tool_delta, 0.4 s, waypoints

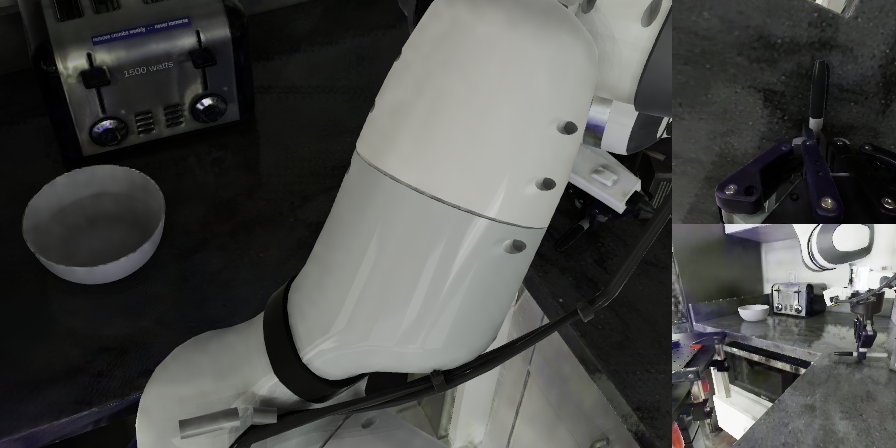R 323 845 772, 3 100 2, -70 1 72, 11. Camera 863, 0 74 67, 100 0 0

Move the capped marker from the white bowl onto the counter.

R500502502499501498489
